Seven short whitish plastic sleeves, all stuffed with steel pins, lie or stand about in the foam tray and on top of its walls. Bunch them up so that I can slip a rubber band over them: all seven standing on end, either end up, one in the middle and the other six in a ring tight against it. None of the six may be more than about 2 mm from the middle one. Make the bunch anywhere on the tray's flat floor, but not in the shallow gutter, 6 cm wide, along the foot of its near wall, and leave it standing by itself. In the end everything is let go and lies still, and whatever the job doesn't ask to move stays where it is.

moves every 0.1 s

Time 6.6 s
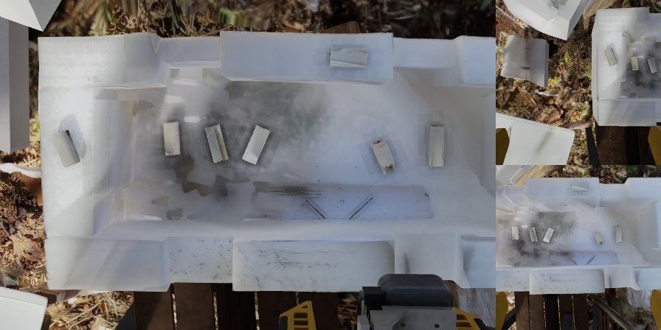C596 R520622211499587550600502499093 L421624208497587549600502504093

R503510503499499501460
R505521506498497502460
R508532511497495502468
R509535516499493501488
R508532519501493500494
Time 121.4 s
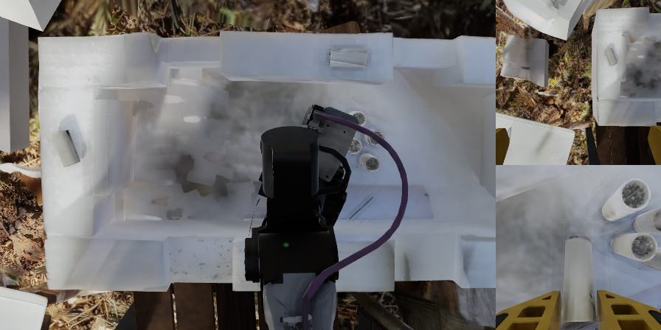C596 R514706233517593534593497462020 L421624208497587549600502504093

R493472510496468508490
R494472509497469508490
R494473507496469507490
R495475504495469506490
R495477503494469505490
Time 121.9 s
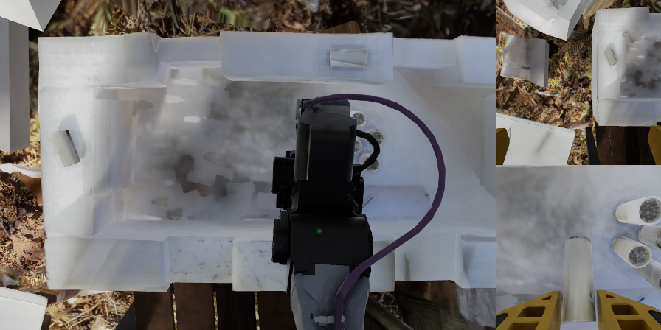C596 R515701231502598521600499497020 L421624208497587549600502504093

R496480501493470505490
R497485498491470504490
R498490495490470503490
R498492494489470502490
R498492494489471501490
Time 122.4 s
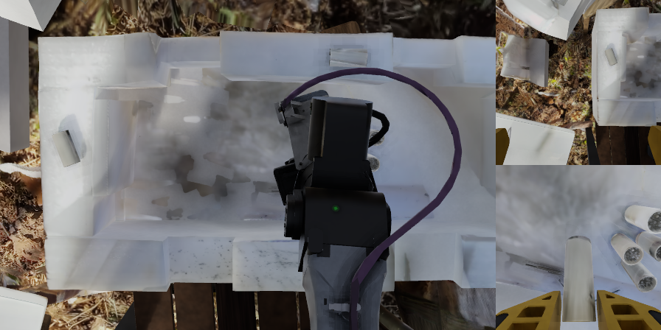C596 R516697229498600506595500530020 L421624208497587549600502504093

R499492498492475501490
R499493499494479501490
R499494500495481500490
R500495501495483500490
R501495503494480498490
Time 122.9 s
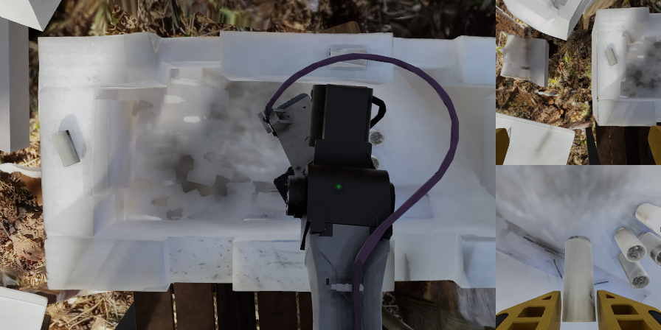C596 R517695226500600495586502550020 L421624208497587549600502504093

R501496504493477496490
R501497504492474495490
R502497503491473494490
R503498502491472493490
R504499502491472492490
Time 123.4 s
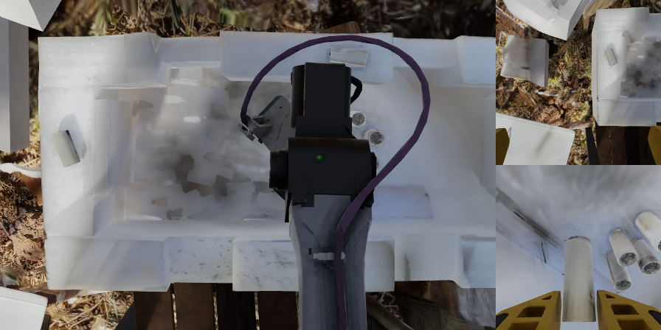C596 R519695227511598487571502570020 L421624208497587549600502504093

R504500502492472491490
R505500503492472491490
R506501503493473490490
R506501503493473489490
R506502503494473489490
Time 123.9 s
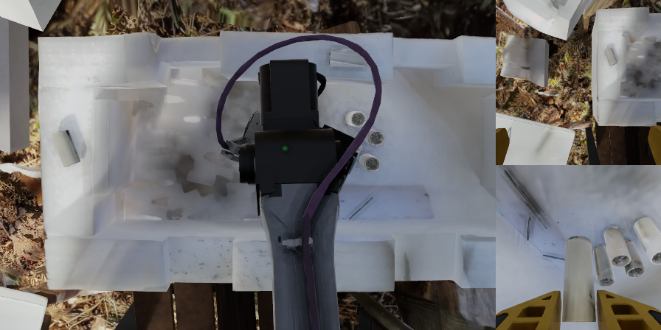C596 R522696227529594484545501589020 L421624208497587549600502504093

R506504502495473488490
R506507502496473488490
R507506505498473488490
R507504509501472487490
R508502512503473487490
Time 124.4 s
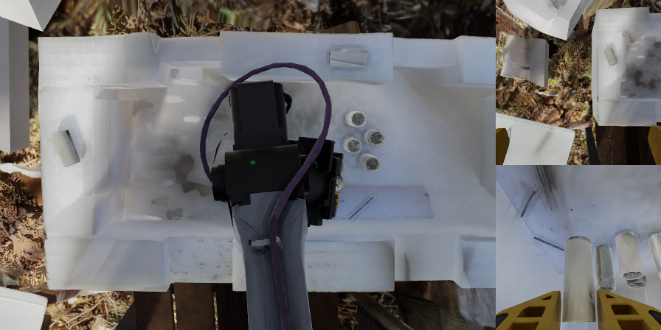C596 R524700224548586486515507599020 L421624208497587549600502504093

R510502514505479491490
R511499518508486494490
R510495520509491497490
R509495518509495499490
R509495516508497500490
